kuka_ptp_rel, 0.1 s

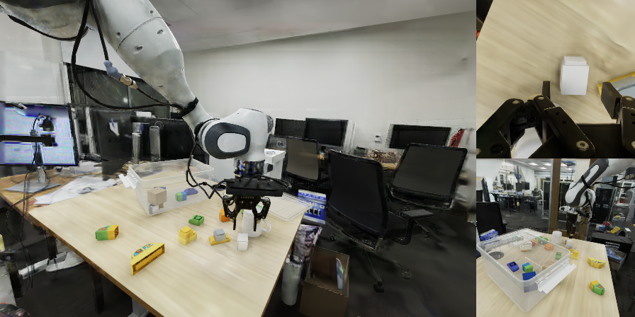R joints -29 38 0 -101 1 140 -66, 578 -325 70, 1 0 -100, -60 80 -1, 57. Camera 139 -595 403, 79 56 -23, 59 -81 6

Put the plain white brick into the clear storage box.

PTP_REL {A1 -0.04, A2 0.65, A3 0.06, A4 0.12, A5 -0.04, A6 0.52, A7 0.03}
GRIP(56.8)
